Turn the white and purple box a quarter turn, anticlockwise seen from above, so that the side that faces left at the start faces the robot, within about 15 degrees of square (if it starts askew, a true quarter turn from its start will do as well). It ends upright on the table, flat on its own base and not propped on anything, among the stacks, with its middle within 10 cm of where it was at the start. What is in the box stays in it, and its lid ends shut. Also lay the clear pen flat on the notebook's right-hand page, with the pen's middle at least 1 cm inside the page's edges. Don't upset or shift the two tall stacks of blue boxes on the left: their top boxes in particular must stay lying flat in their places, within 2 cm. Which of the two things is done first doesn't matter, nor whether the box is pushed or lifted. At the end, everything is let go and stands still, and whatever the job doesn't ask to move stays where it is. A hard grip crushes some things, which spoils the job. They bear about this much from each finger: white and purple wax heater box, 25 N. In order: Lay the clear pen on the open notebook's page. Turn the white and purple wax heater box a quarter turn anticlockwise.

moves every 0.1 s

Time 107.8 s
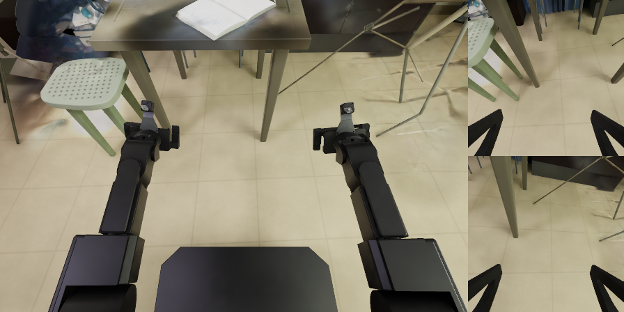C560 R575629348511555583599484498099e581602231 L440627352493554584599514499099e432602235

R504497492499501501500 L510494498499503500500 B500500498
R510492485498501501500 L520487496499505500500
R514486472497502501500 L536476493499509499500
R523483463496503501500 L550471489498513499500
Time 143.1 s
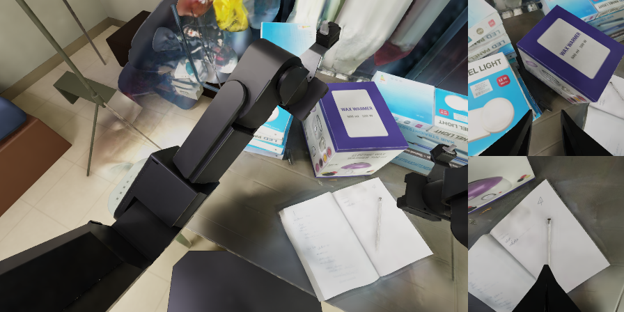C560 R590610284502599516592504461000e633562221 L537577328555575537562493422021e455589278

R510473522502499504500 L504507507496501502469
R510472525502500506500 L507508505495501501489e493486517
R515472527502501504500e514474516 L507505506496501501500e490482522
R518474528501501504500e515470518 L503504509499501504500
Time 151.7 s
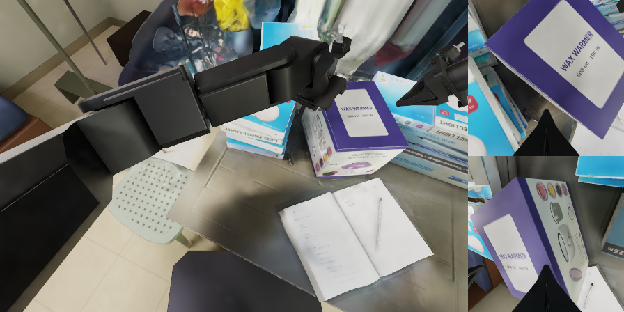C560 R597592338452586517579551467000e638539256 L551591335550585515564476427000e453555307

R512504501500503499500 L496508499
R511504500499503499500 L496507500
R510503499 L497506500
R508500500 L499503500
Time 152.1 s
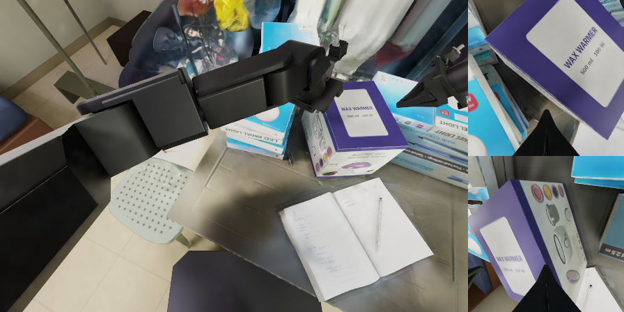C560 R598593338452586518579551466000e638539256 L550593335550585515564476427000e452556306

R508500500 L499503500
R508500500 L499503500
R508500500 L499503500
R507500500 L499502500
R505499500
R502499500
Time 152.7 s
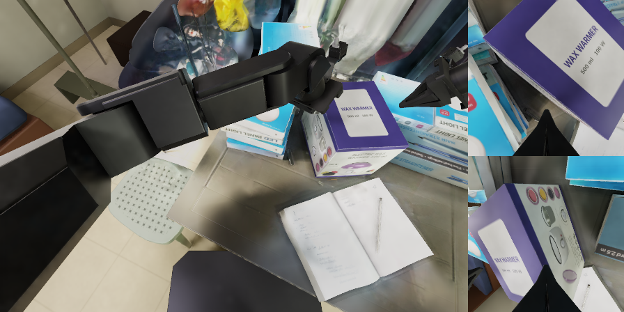C560 R599593338453587518579550465000e638539255 L550593335550585515564476427000e452556306

hold
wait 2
R500513500 L501513500
R500526500 L503526500
R497531497 L502532498
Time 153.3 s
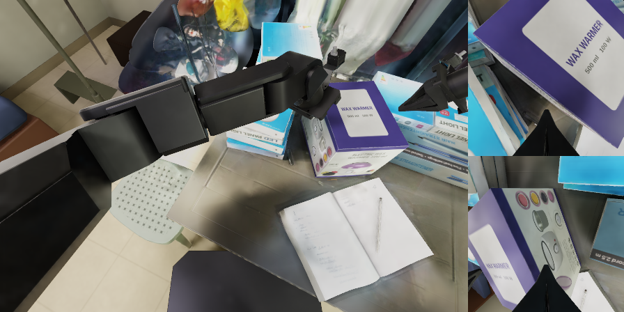C560 R601598338454587519579550464000e638540255 L550599334551585516563476426000e452558305

R492528498 L503527500
R489513500 L506511501
R491506500 L509502501
R485501500500498501500 L516496498
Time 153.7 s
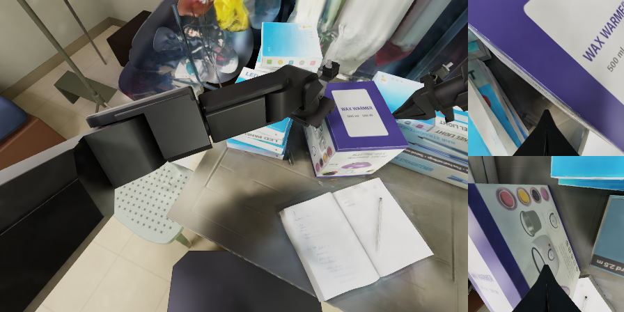C560 R600603338454587518579549463000e637542256 L551604335550585515564476427000e454561304

R477501500501496502500 L521494497501501499500
R470501500501494503500 L522490494501503497500
R469501499501494503500 L520489494501503497500
R470500499501493504500 L521487493501504496500
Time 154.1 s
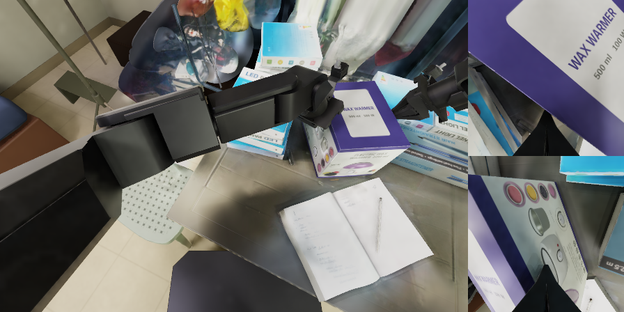C560 R597604338454587518579550464000e636543256 L555604334551585515563476426000e457561304

R465501498501492505500 L525485491502504495500
R463501499501492505500 L526483490502504495500
R462498499501492505500 L529481489502505494500
R460496500501491506500 L530478489502505494500
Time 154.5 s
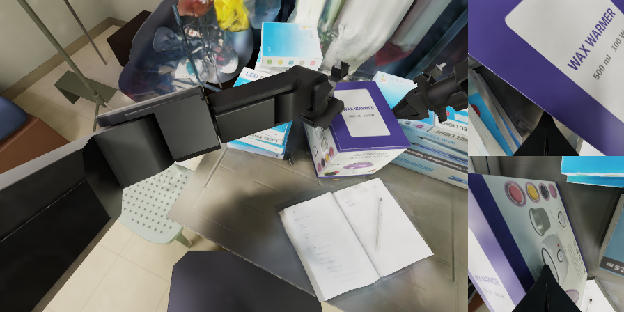C560 R597604338454587519579550465000e636543256 L555604334551585515562476426000e457561304

R460492501502491506500 L530474490502505494500
R461487502502491506500 L530471490502505494500
R460489501502491506500 L530473489502505494500
R460489501503491506500e492511508 L529474490503505494500
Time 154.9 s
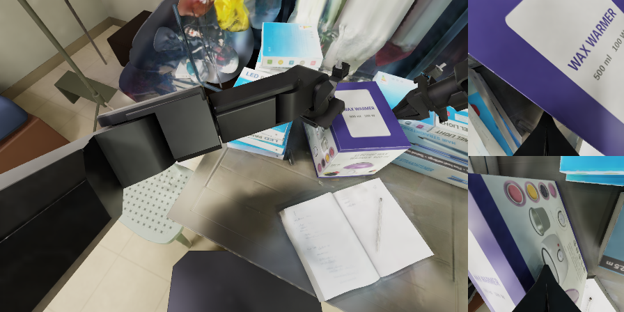C560 R597604338454587518579549464000e636543256 L556604334551585515562476426000e457561304

R460489501503491506500 L529474490503505494500
R459490501503491507500 L529474490503505494500
R459490501503491507500 L529474489503505494500
R459490501503491507500 L529474490503505494500
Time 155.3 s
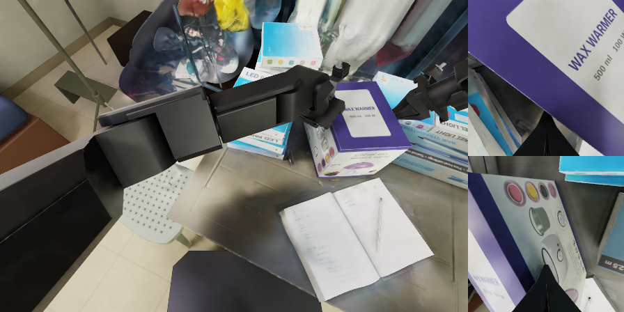C560 R597604338455587517580548464000e636544256 L556604334550585515563476426000e458561304

R459490501503491507500 L529474489502505494500
R459490501503491507500 L529474489503505494500
R459488501503491507500 L529470489503505494500
R459485501503491507500 L529466489503506494500
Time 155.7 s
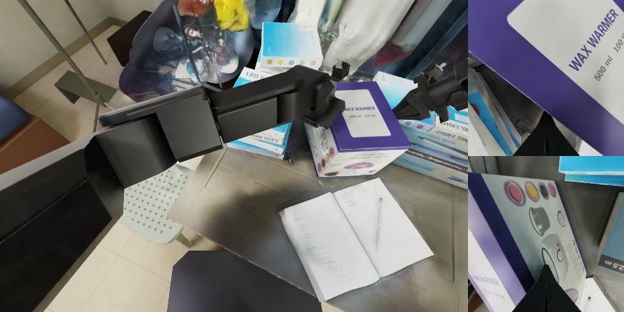C560 R597604338455587517580548464000e636544256 L556604334550585515563476426000e458561304

R459483501503491507500 L529462489503506493500
R459481502503491507500 L529458490504506493500
R460483502503491507500 L530459490504506492500
R461484503504491506500 L531461490504506491500
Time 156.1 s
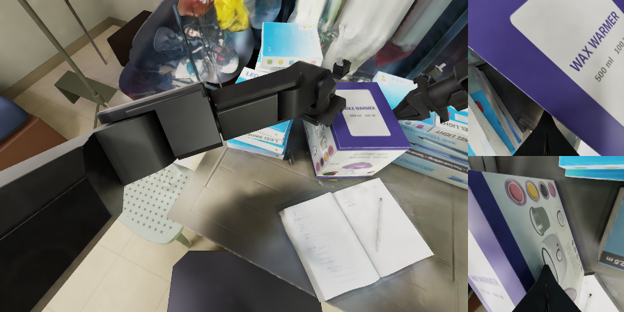C560 R597603337454588516580548463000e636544256 L555602334549586515564477427000e458560304

R461484503504491506500 L531464489503506491500
R461483504505490507500 L531464488503506491500
R461483504505490507500 L531464488504506492500
R461484504504491506500 L531465488504506492500
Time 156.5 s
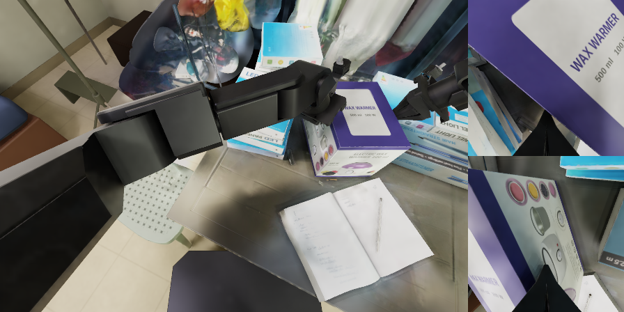C560 R596603337454588516580548463000e636543256 L555602334549586515564476427000e458559305

R461484504504491506500 L531465488504507492500
R461484504504491507500 L531465488504507492500
R461484504505491507500 L531465488504507492500
R460477504505490507500 L532458488504507492500
R459470504505490507500 L533451488505507491500
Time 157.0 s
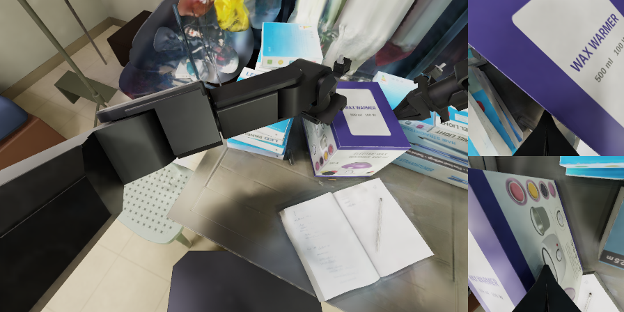C560 R596603337454588515580548463000e636543256 L555601334548586515564476427000e458559305

R460458505505490506500 L533441487505507491500
R462448506506490506500 L532435486504507491500
R463444507507490506500 L533434485504507491500
R465446505506490506500 L532436484504507492500
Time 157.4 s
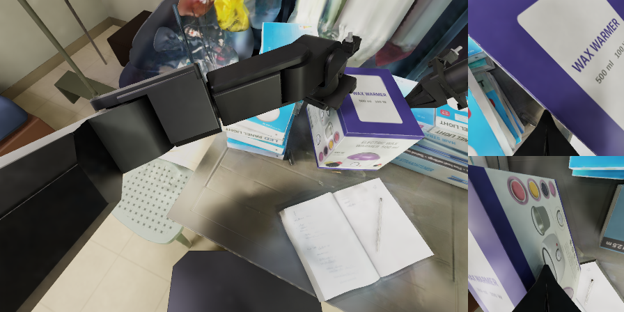C560 R596591337454588514580547463000e638539256 L555589335549586516565477427000e458554307

R466452504506490506500 L532442482504508492500
R466457505507490505500 L532447482504508492500
R465468504506490505500 L531458481503508493500
R465476503506490505500e497496509 L531465481503508493500
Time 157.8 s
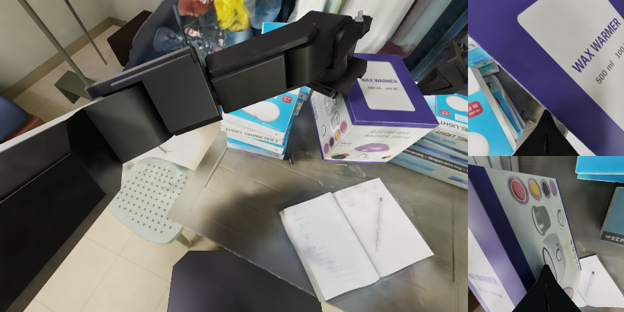C560 R597583338454587516579549463000e639535256 L555582336549586517565477427000e458550309

R465481502505490505500e497498509 L531470479503508493500
R465481502505489505500 L531470479503508493500
R464484502504490505500 L530471480503508493500
R465484501504490505500 L530471480503508493500
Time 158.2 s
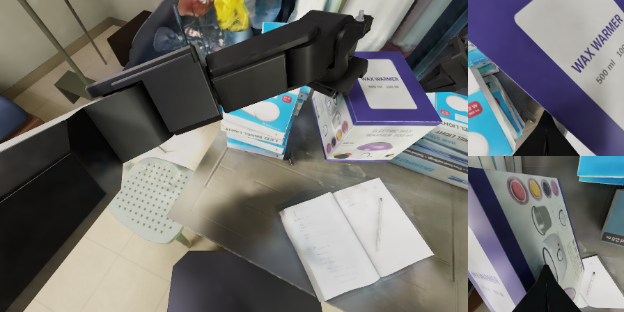C560 R597582338454587517579549464000e639534256 L556582336549586517564477427000e458550309

R464485501504490505500 L530471480503508493500
R465485502504490505500 L530471480503507493500
R465485503503490505500 L529472479504507492500
R465485505501489505500 L529473478505506492500
R464487509499488506500 L529474477506505492500
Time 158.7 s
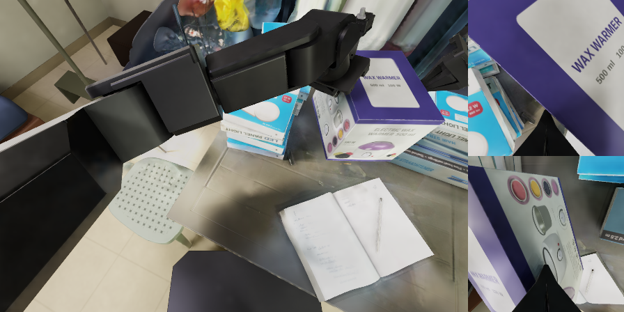C560 R597581338453587513580549464000e639533257 L556580336550585519566478428000e458550309

R463489514498488506500 L528476474506505492500
R464490515496489506500e486493532 L529478472506505492500
R464489516495489506500e485489533 L530480470506505492500
R464486516495489506500 L531480471506505492500
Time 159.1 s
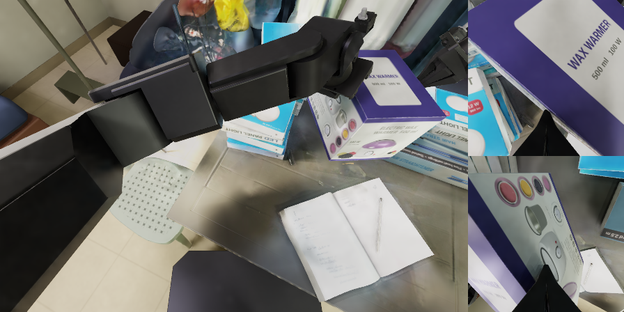C560 R597582341451587502580546462000e636530265 L556580335551582527569480431000e458552308

R462488516496490506500 L531480472506505492500e517497500
R461488516496490506500 L531480474507505492500e518496501
R458487517497489506500e481486534 L530480475507505493500
R455488520498489505500e479484536 L529479481507504493500
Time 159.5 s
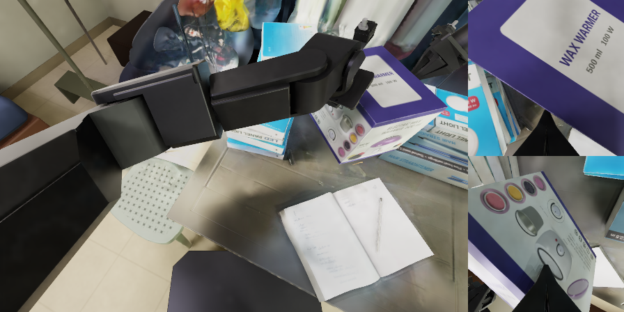C560 R597582346449586495579545458000e632528272 L557582333550580534572483433000e459553308

R456488519498488503500 L530478485507504493500
R455491513500489505500 L529477485505505493500
R455490511500490505500 L528475487506505493500
R455490510499489505500e481488525 L527474490507504493500
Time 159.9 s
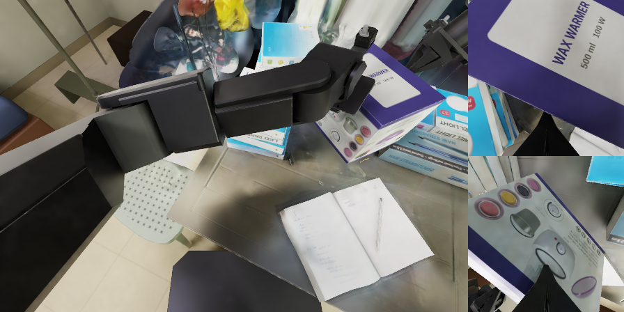C560 R596582350449586493580543458000e629526278 L558583332550579536573484433000e460554307

R453490512499489505500e479485528 L526474491507504493500
R456489508499488504500 L526473491506504493500
R455492506499489505500 L525473491506503493500
R456492506498489505500 L525473493507503493500
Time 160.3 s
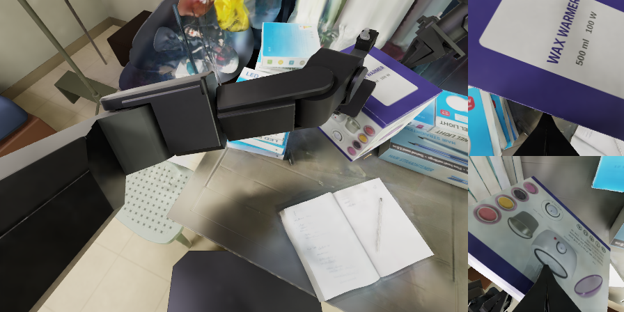C560 R594582354450586491580542458000e625521283 L558584332550578539574486434000e461555307

R455492506498489505500 L525474493507503493500e515490503
R456492505499489505500e482492519 L524473494506503493500e514489504
R457492503499489505500e483491518 L524471495506504494500
R461492502498489503500 L524467499508502493500
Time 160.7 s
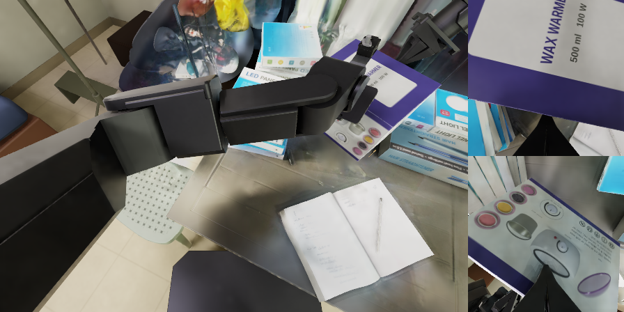C560 R592581357449585490580543458000e622519286 L560585330550577540574486435000e462555307

R460494501498489504500 L521468500507502494500
R462495498498490504500 L519469501506502494500
R464496497499490504500 L517469502506502494500
R464495497499490504500 L517469502506502494500
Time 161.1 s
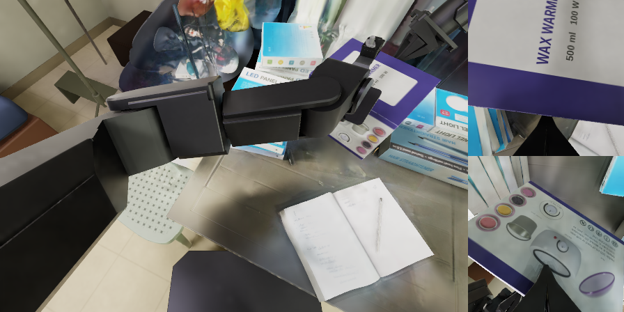C560 R591581358449585489580543459000e621519288 L561585330550576540574486434000e463555307

R464496497498490504500 L517470503506502494500
R465496497498491504500 L517470503506502494500
R465495497499491504500 L516470503506502494500
R465495496499490504500 L517470503506502494500
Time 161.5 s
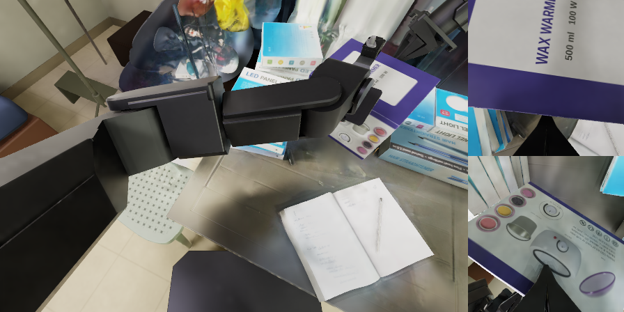C560 R591581358449585489580543459000e621519288 L561585329551576540574486434000e463555307

R465495496499490504500 L516470504506502494500
R465495496499491504500 L516470504506501494500
R465495496499491504500 L516471504506501494500
R465495496499490504500 L516471504506502494500
R465495496499490504500 L515471505506502494500
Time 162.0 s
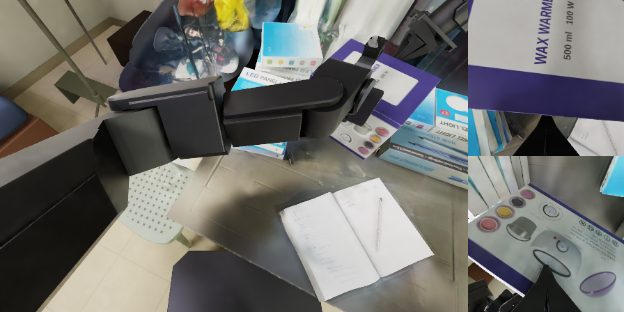C560 R591581358449585489580543458000e621519288 L561585329551576540573486434000e463555307

R465495496499490504500 L514471505506501494500
R465495496499490504500 L514472506506501494500
R465495496499490504500 L514472506506501494500
R465495497498491504500 L516472504506500495500
R464495499498492504500 L518472502505500495500
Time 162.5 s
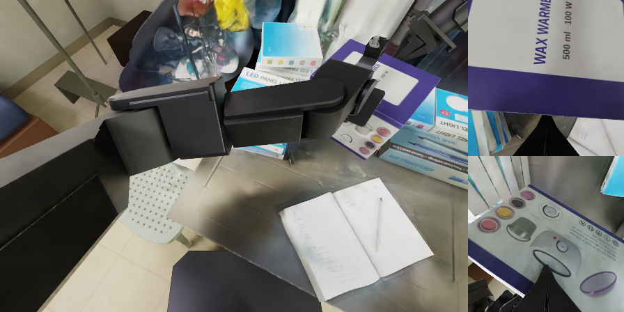C560 R591581358449585489580543458000e621519288 L562584328551576540573486434000e464555306

R464495500499492503500 L520472501505501495500
R464494502499492503500 L519472503506501495500
R465493503499492504500 L518473505505500496500
R467493502499492504500 L515474508505499496500
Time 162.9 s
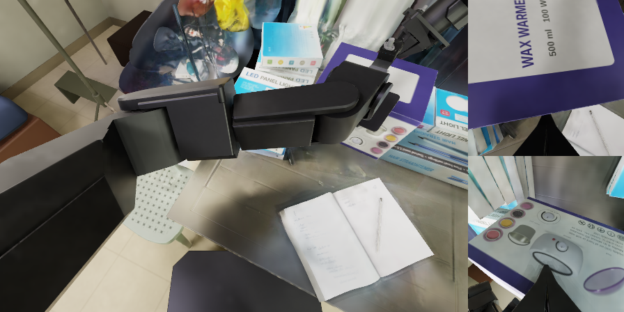C560 R588581360449585489580543459000e619519290 L566583324553576538571485432000e467555306

R472494500499493503500 L511475512506499496500
R476494498499493503500 L506478517506498496500
R477494497499494503500 L503479519506497497500
R478494497499494503500 L502479519505497497500
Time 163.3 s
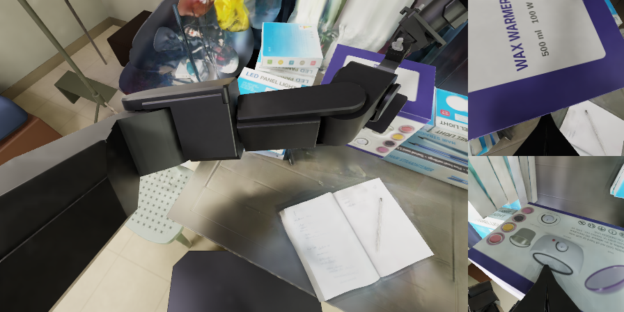C560 R587581361449585489580543459000e618519291 L568582323554575538570484431000e469555306

R477494497499494503500 L502479519506497497500
R477495497499494503500 L502479519505497497500
R477494497499494503500 L502479519505496497500
R477494497499494503500 L502479519505496497500
R478502497499493503500 L501486521506497497500
R478510497499493503500 L499492522506497497500
R479525496497494503500 L498506523505497497500
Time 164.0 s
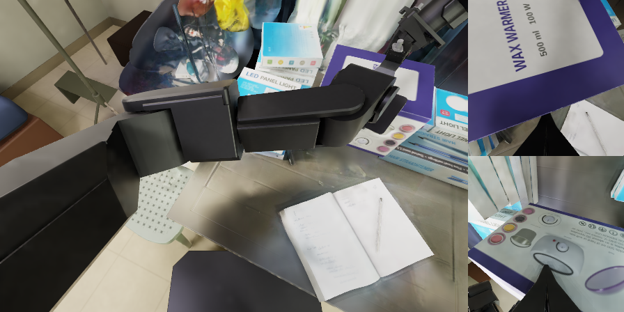C560 R587581361448585489581544461000e618519291 L569583323555574538569485430000e469555306

R479539494496494503500 L496517522504496498500
R480534492495495503500 L495512522503495499500
R481532492495496503500 L496510522504496498500
R482533496496496503500 L498510525506496497500
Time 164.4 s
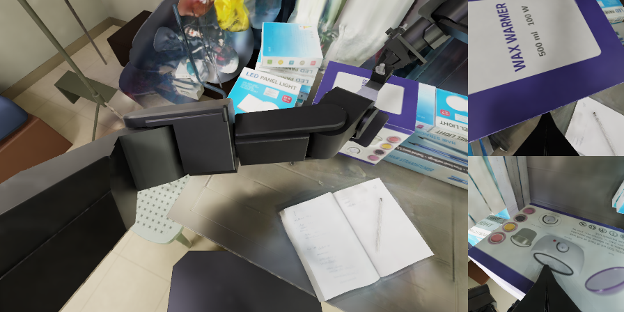C560 R587593362448584488581544462000e614525293 L568594323557573538568484429000e467562303

R480529494496496503500 L496506523504495499500
R480524492495496502500 L497501521504495499500
R483517493496496503500 L500494523505496498500
R482519494497496503500 L499497523505496498500
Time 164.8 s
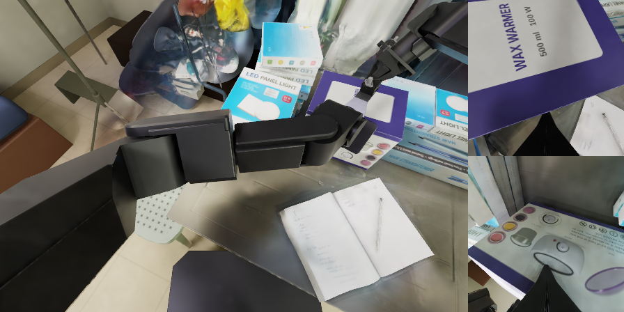C560 R586601362448584487581544460000e611529295 L568601324555574538569485430000e466565301

R481522491496496502500 L499499520504496498500
R482518491496496502500 L498497519504496499500
R481513492497495502500 L496495518503496500500
R483510495498497502500 L498498511502498501500
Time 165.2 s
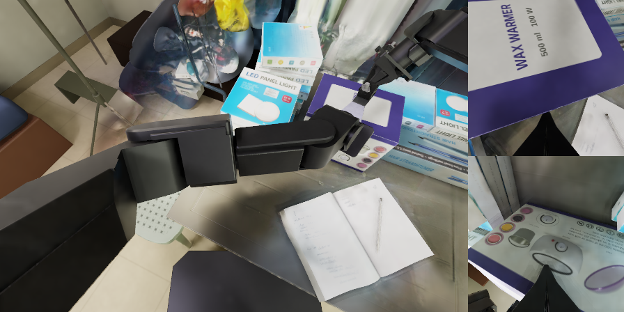C560 R587603362448584486580544460000e610531296 L568603324556574538569484430000e466566300

R486507498499498501500 L499501504501500501500
R489504504500498501500 L500502495500501501500
R492499511501499501500 L500503488499501501500
R494494514 L499496485
